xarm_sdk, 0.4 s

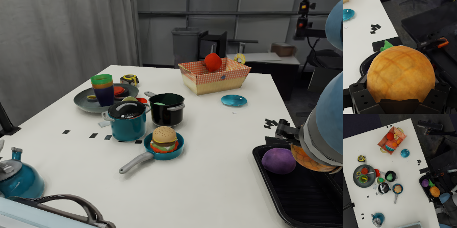R 323 32 152, -24 -74 -63, -94 34 -3, 70. Camera 507 404 403, 19 -85 -49, -98 -21 -1
arm.set_servo_cartesian([322.5, 31.9, 152.2, -177.2, -50.8, -111.8])
arm.set_gripper_position(697)

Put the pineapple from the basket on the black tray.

arm.set_servo_cartesian([288.4, 39.7, 148.8, -173.5, -53.5, -113.2])
arm.set_gripper_position(293)
